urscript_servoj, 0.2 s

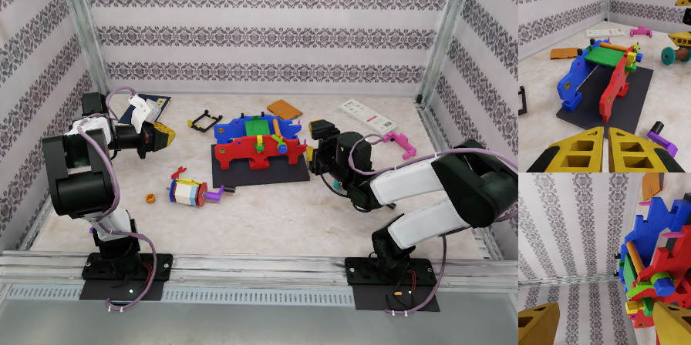R joints 39 61 11 45 14 94, 282 -128 173, 91 41 -9, -10 0 -99, 64. L joints 17 64 38 -27 70 52, 267 225 188, 49 -82 -30, -86 -51 0, 0. Camera -534 -14 820, 73 2 -69, 2 -100 0
servoj([0.6881, 1.0644, 0.1836, 0.7903, 0.2484, 1.6403]) # right
rq_move(80) # right
servoj([0.3011, 1.1171, 0.6626, -0.4745, 1.2148, 0.9061]) # left
rq_move(255) # left

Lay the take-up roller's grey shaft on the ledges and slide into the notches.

servoj([0.4929, 0.9230, 0.2436, 0.4485, -0.1495, 1.4007]) # right
rq_move(81) # right
